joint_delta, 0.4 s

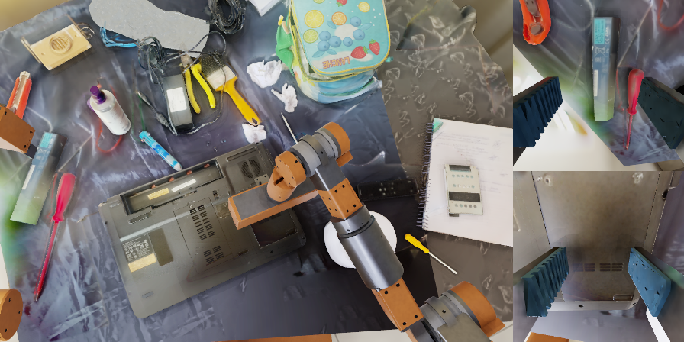R joints 143 -105 -116 -56 13 110 12, 467 -37 62, 0 0 -100, 35 -94 0, 52. L joints -134 -87 93 -69 -5 113 12, 595 449 124, 0 0 -100, -25 -97 0, 66. Camera 336 48 800, 28 -8 -96, -5 -100 7

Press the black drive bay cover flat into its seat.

R496501497503499493500499 L500500500500500500500499
